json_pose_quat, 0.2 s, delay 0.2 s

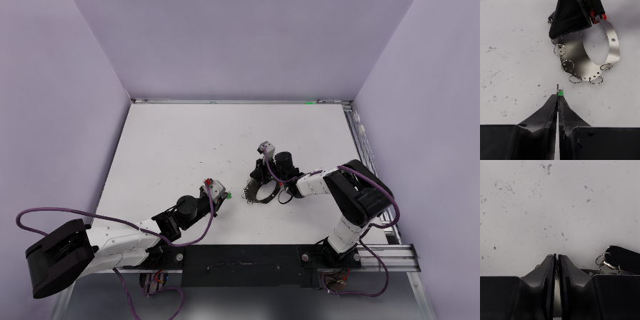R 320 -49 33, 54 69 -49, 64 -71 -30, 2. L 199 60 103, 67 -70 -25, -72 -69 -1, 4. Camera -110 11 854, 52 -1 -86, -1 -100 0
{"right": {"position": [0.320, -0.049, 0.033], "rotation": [0.296, -0.830, -0.237, -0.408], "gripper": 0.002}, "left": {"position": [0.199, 0.060, 0.103], "rotation": [0.236, 0.726, -0.311, 0.566], "gripper": 0.004}}

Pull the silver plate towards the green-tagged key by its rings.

{"right": {"position": [0.313, -0.047, 0.032], "rotation": [0.258, -0.858, -0.281, -0.344], "gripper": 0.000}, "left": {"gripper": 0.000}}
